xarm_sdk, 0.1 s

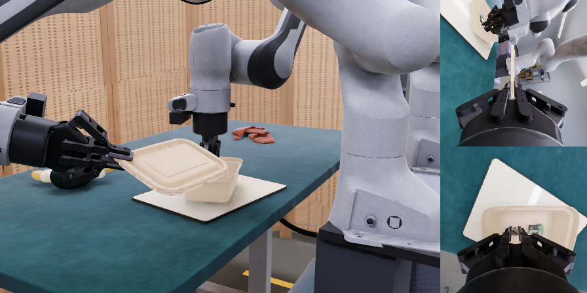R 341 274 40, 0 0 -100, 42 -91 0, 16. L 298 575 160, -68 -69 -25, -35 1 94, 8. Camera -232 1062 340, 56 -80 -22, -82 -57 0
right.set_servo_cartesian([340.7, 273.7, 40.2, 180.0, -0.2, 24.9])
right.set_gripper_position(165)
left.set_servo_cartesian([297.5, 575.2, 160.2, 104.9, -14.6, -48.0])
left.set_gripper_position(80)

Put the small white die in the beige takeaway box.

right.set_servo_cartesian([340.3, 274.6, 35.8, 179.9, -0.3, 24.8])
right.set_gripper_position(1)
left.set_servo_cartesian([297.6, 575.2, 160.3, 104.9, -14.6, -48.0])
left.set_gripper_position(0)
